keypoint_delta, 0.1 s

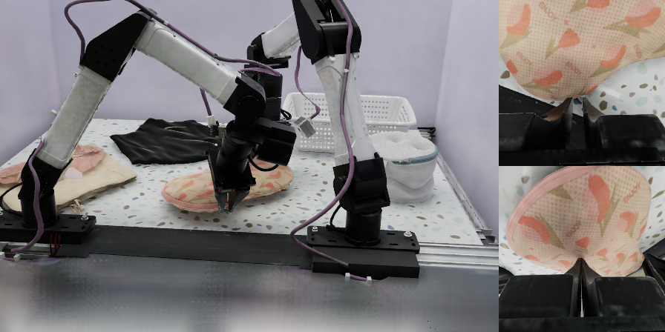R 5 482 1233, -5 98 -18, 29 -16 -94, 0. L -44 506 1046, -21 82 53, 95 5 30, 14. Camera 547, 0 37 93, 100 -1 0

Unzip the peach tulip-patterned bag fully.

R502511501513501502513501502 L503503504499497504508499507
